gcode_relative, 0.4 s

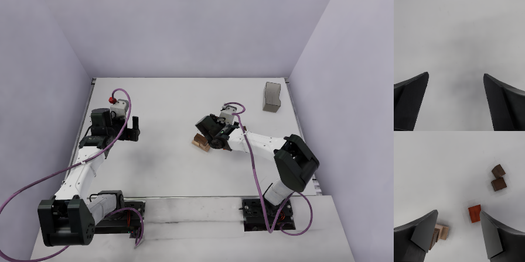R 319 -130 113, 77 -30 -57, -36 -93 -1, 72. L 306 277 154, 76 -20 -61, -22 -97 5, 91. Camera -177 15 940, 51 -4 -86, -2 -100 3

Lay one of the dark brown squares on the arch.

T1 G91 G1 X8.1 Y-52.3 Z-11.9 A0.8 B4.3 C8.7 S71.7
